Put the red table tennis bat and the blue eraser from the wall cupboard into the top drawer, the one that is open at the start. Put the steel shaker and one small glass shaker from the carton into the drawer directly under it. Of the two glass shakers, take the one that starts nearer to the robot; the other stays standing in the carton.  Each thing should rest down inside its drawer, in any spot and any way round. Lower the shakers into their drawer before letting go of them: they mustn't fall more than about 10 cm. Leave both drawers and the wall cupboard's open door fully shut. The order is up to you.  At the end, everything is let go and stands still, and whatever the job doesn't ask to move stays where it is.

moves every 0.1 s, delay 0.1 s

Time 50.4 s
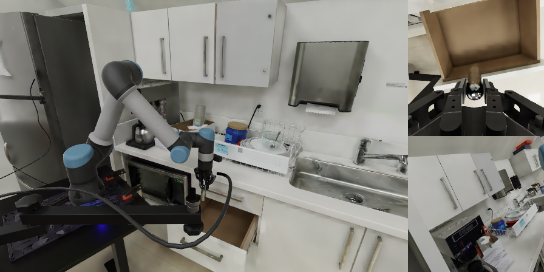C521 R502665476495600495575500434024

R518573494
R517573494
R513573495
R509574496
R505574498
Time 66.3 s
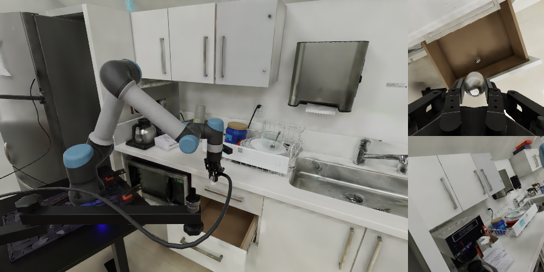C521 R515651474497600500559502419030

R527566476
R525569481
R522571489
R520572492
R518573495
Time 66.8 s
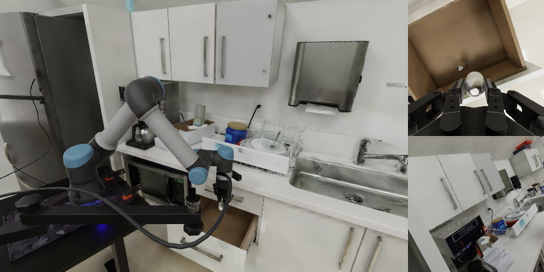C521 R525683466497600499559501419030

R517574494
R513574496
R509575497
R505574499
R503574499
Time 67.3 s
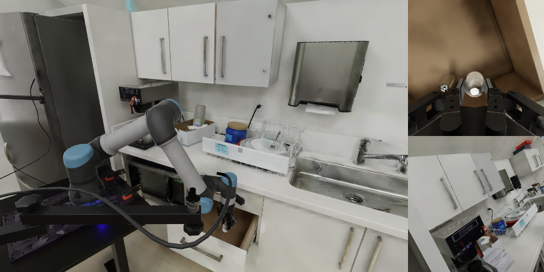C521 R529718464497600499559501419030

R502566500
R502558500
R502542500
R502532500
R502523500
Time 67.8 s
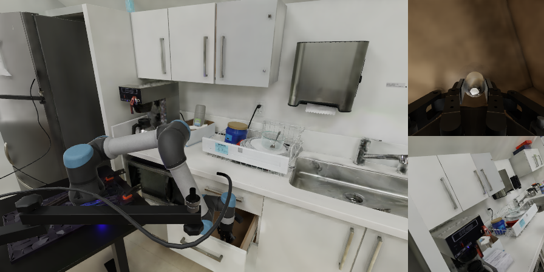C521 R529742464497600499559501419030

R502521500
R502512500
R503505500
R503499500
R503499500
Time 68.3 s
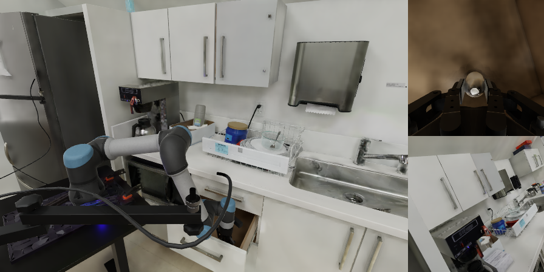C521 R529748464497600499559501419030

hold
R502499500
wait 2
R501499500500500501524
R501499500500500501524
R500499500499500500524
R500499500499500499517
